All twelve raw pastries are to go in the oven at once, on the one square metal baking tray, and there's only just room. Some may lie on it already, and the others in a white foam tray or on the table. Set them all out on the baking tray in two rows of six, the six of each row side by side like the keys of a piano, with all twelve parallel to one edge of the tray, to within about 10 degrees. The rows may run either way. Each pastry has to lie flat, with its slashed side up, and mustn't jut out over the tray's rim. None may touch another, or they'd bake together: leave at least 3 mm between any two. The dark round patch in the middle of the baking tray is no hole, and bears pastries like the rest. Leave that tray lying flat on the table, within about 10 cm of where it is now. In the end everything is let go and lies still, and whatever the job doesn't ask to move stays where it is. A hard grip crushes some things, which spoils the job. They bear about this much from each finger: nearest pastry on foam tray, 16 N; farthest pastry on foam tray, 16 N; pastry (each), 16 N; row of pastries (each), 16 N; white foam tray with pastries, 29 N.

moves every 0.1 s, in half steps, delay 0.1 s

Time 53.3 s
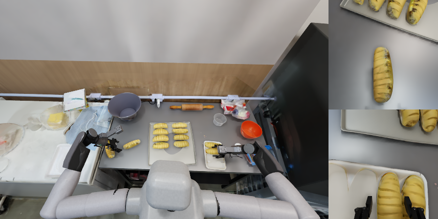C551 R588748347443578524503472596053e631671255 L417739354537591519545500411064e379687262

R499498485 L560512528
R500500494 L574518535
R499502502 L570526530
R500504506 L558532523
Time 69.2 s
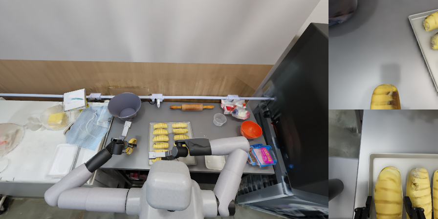C551 R490748332457590511497486599054e598673324 L439741359509591541597501476054e379685273

R547448504 L612486496502554501500e517546572
R596458505e591462418 L612486491504552501500e522548574
R623468508e609476393 L614490479505552498500
R624474509 L611488474509552499500
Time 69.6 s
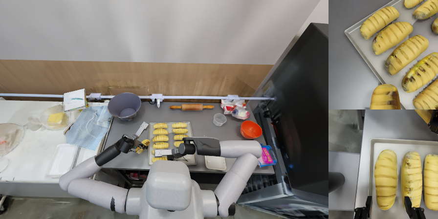C551 R503740333458590511496486599054e609669314 L463739356524590535580502440054e382692288

R626480505 L610490472510548497500
R625480503 L608490471509544499500
R620482503 L607492469507542498500
R619484505 L610494467508542496500
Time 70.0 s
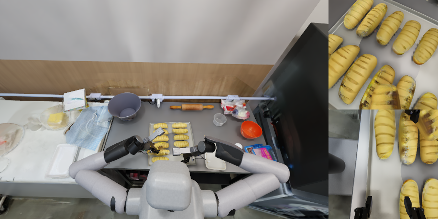C551 R529736334459590512496485599054e626672289 L486737350538588529555503417054e388693302

R618486502e532570382 L607496469506538496500
R618486504500502506500 L608498467506536496500
R618492502498502506500 L609500469506534494500
R618494504 L608500465505534493500
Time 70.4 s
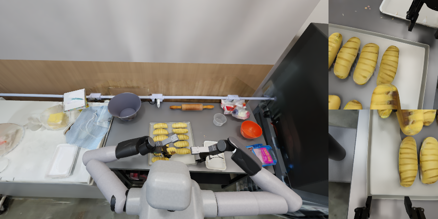C551 R555734335459591511496486599054e632683266 L509737342548585520530506405054e400694316

R615494505 L604502465502530494500e573498558
R617504500 L599502468502528494500e572490554
R603510491e492438452 L577500481504522495500
R596510492e491438465 L559500485503514497500
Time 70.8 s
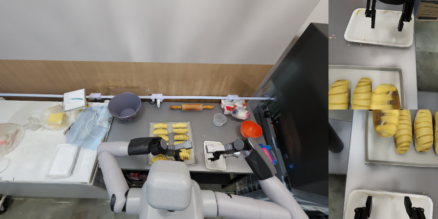C551 R575732337457589514497484599054e632684254 L530737334555583509508506401054e413695327

R556510493e493460483 L529500498503506499500
R513510492 L509498503e502482505
R491504495 L498498510e496480501
R492498499 L496498511
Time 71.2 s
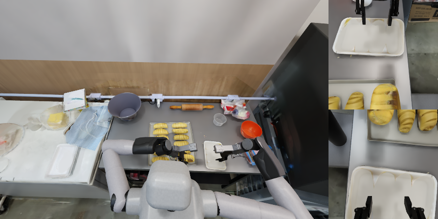C551 R586734336459590512498486599054e631677250 L535737332557582506503506400054e419694330

R492498499 L498500510
R490498498 L498500510
R494498500 L500500506
R496498499
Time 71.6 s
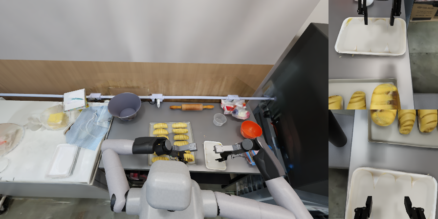C551 R585734336458590511498486599054e631677250 L535737333557582507503507400054e418693330

R498500499
hold
hold
L499522502
L499544502500498500500
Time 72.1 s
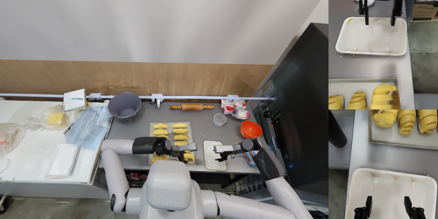C551 R585734336457590512497486599054e631677250 L535738334557582508504507400054e418693330

L497554497
L499550496e496488501
L498534499e495470502
L495522509
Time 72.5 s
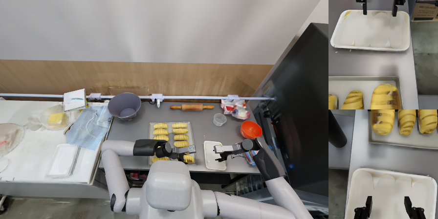C551 R585734336457590511497486599054e631677250 L536747333557582508505506400054e418695330

L497510509502500501514
L499504502500500500506
Le499476502
Le499476502
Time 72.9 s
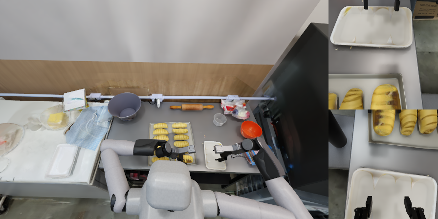C551 R585734336457590511497486599054e631677250 L536749334557582508505506400062e417692330

L495482502
L498462499
L487432500
L474416501
